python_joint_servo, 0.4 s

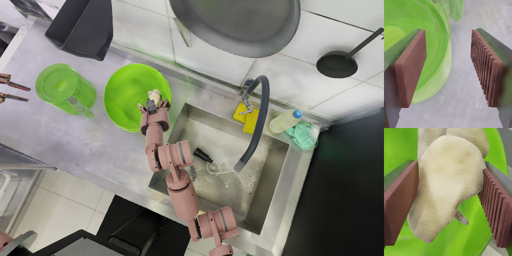R joints -25 116 86 -63 -4 79 -1, 549 93 428, 60 40 -69, 61 -79 7, 39. L joints -118 -36 55 -98 -99 125 34, 382 510 478, 20 -57 -79, -94 -33 1, 31. Camera 357 -134 1175, 19 8 -98, 38 -92 0
right.servo_j([-0.431, 2.017, 1.506, -1.093, -0.061, 1.376, -0.024])
right.gripper.move(0.039)
left.servo_j([-2.065, -0.636, 0.951, -1.708, -1.724, 2.190, 0.589])
left.gripper.move(0.031)

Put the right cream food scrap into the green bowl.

right.servo_j([-0.484, 2.037, 1.534, -0.780, 0.094, 1.035, -0.240])
right.gripper.move(0.000)
left.gripper.move(0.033)
